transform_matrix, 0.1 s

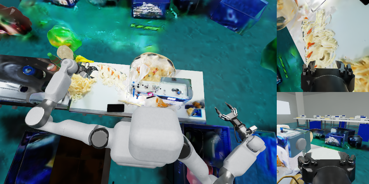R 295 -570 215, 84 47 -26, 49 -87 1, 88. L 496 419 123, 29 -27 -92, -78 50 -39, 68. Camera 22 18 1155, 32 2 -95, 9 -100 1
right matrix: 0.219 0.491 0.843 0.295 0.138 -0.871 0.471 -0.570 0.966 0.014 -0.258 0.215; gripper: 0.088
left matrix: -0.560 -0.776 0.290 0.496 -0.826 0.497 -0.267 0.419 0.063 -0.389 -0.919 0.123; gripper: 0.068

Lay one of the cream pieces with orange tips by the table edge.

left matrix: -0.738 -0.627 0.249 0.530 -0.671 0.721 -0.174 0.413 -0.070 -0.296 -0.953 0.109; gripper: 0.062
